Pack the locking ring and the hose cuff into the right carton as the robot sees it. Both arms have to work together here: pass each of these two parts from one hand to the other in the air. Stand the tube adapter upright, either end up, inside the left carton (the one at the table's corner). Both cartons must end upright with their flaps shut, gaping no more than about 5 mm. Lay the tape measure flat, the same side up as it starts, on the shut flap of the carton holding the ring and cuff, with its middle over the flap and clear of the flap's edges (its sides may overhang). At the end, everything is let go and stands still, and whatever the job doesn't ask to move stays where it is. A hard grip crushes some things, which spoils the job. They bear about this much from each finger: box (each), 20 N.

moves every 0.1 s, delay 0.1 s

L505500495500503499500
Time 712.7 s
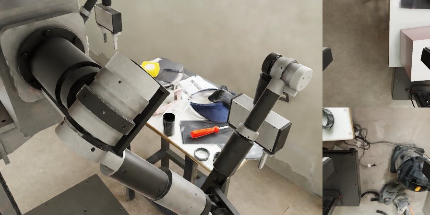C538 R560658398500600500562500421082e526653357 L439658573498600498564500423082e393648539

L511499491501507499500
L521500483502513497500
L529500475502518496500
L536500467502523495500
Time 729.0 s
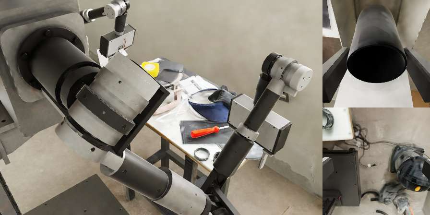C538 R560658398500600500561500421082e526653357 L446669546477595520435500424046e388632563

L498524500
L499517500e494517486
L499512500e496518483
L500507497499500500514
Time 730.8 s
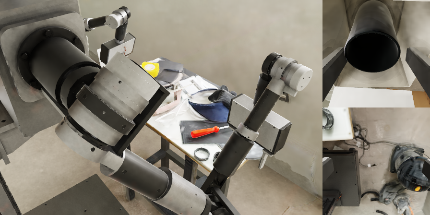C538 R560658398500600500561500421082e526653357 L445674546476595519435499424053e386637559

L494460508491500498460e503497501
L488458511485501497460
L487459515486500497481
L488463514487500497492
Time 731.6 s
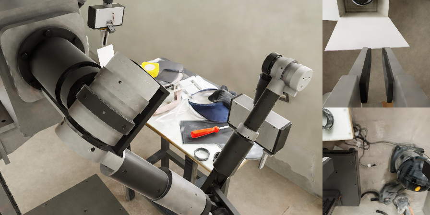C538 R560658398500600500561500421082e526653357 L433649557479598493433481428010e380631566

L483514516
L492524507500500499500
L498521500
L501515497
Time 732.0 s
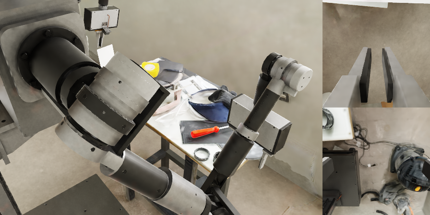C538 R560658398500600500561500421082e526653357 L427655563479597492434480428010e371631569

L511502489501500499500
L519492481
L526492476501501498500
L529497474502501497500
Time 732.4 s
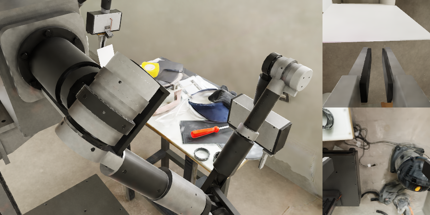C538 R560658398500600500561500421082e526653357 L432656558480598494434481427010e375633566

L531508471503500496500
L532517470504500495500
L524526475504501495500
L518532481504501496500
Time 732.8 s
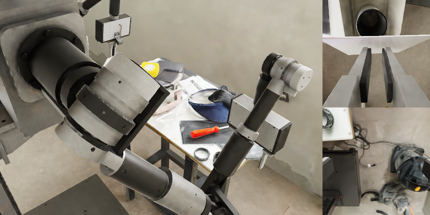C538 R560658398500600500561500421082e526653357 L446660547487599499433490426009e384636561

L509528488503500497500
L504522493502500498500
L501516497
L500512499501500499500
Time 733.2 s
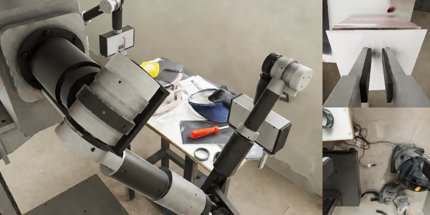C538 R560658398500600500561500421082e526653357 L450671542491600503433496426009e382640558

L500506500
L499502500
hold
hold
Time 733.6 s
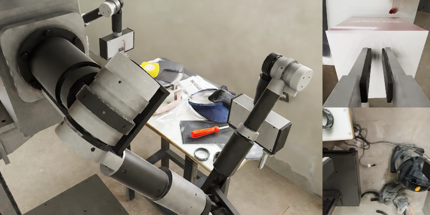C538 R560658398500600500561500421082e525653358 L450673542492600504433498426009e381640557

R496502507500501500500 L500491500
R492504515500503500500 L500481499
R484509529500505500500 L506476492499499498540
R478512539500506500500 L513474486499497497540
R473514547500507500500 L525482471497493494540
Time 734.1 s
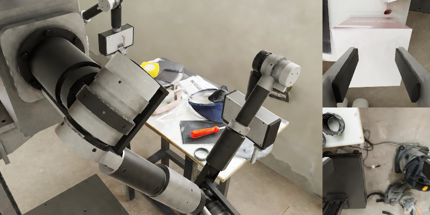C538 R555660407500600500556500417082e521654364 L450666540492600503434497425042e385640556

R471515551500508500500 L535491458496490492533
R470515551500508501500 L537495453495490492515
R471515550500508501500 L537495452495490492500
R477521539500506500500 L531496459496491493500
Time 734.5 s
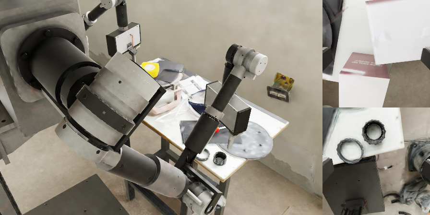C538 R544667428501600500545500411082e509656376 L465661524504600497445500416082e396642546

R483527527500503500500 L525498466496493494500
R490525512 L515505479498496497500e507508480
R496519503 L507512490e499508488
R499510500 L503508496
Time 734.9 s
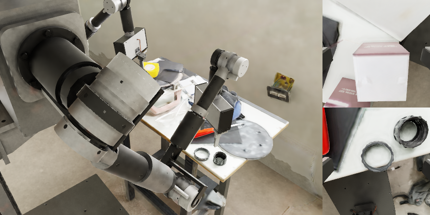C538 R539677438501600500541500409082e500657380 L474662512511599494453500412082e402645537

R499503500 L500502499
hold
hold
R498506498499502500490 L502508499499499500463
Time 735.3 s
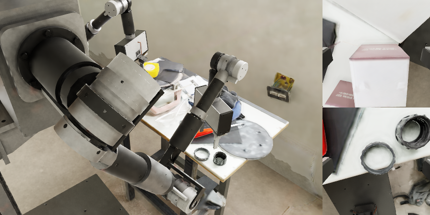C538 R538678438501600500541500409082e499658379 L474663511511599494453500412082e401646536

R495512497499504500490 L504515496499498500463
R490520495500506501500 L504521496500498500486
R488525494500507501500 L504524495500498500500
R491526495500504501500 L500526498
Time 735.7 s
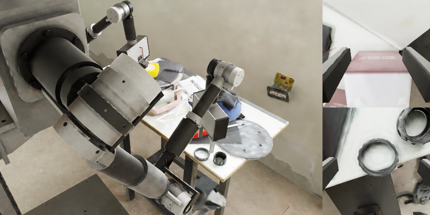C538 R536684436500600499535499406073e495659377 L476670510512599494455499411047e399648535

R495525497 L497526500
R498521498 L495523502
R499516499 L496519501e488509493
R499508500499500500460 L495510502e491508493
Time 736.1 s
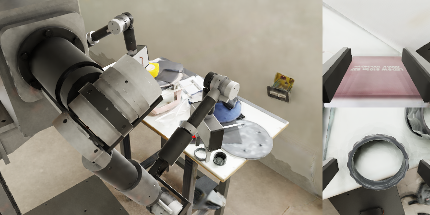C538 R534694435500600500532500405073e490662373 L476680510511599494456500410046e394651534

R499502499499500500460 L493503502
R500500500500500500460 L494493503
R500500500500500500460 L495486502
R500500500500500500460e504501496 L497482502
